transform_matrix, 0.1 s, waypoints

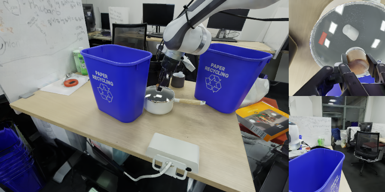R 707 40 122, 19 20 -96, -77 64 -2, 37. Camera 266 505 469, 65 -54 -54, -62 -78 3
matrix: -0.611 -0.769 0.187 0.707 -0.742 0.639 0.201 0.040 -0.274 -0.016 -0.962 0.122; gripper: 0.037

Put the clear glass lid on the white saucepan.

matrix: -0.616 -0.765 0.188 0.704 -0.739 0.644 0.198 0.040 -0.273 -0.016 -0.962 0.121; gripper: 0.000
